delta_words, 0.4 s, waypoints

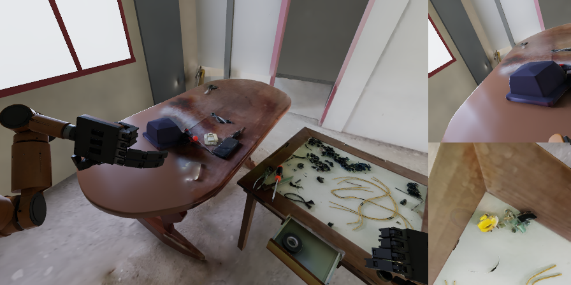R 538 658 219, 5 98 18, 56 12 -82, 29, tips -96 -77 146, -101 -120 148, -64 -120 143, -37 -90 42, -19 -109 35. L -307 434 544, 2 53 85, 95 -27 15, 151, tips -94 46 167, -183 208 115, -160 232 110, -37 91 42, -19 109 35. Base. Camera 739, 1 60 80, 100 -1 0

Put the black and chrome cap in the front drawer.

R left 96 down 38 away 55 tipnear 7 ccw 5 tipright 11 close 1t500500500i500500500m500500500r500500500l500500500 L right 0 tipaway 0t500500500i501500501m500500500r500500500l500500500 B500500500
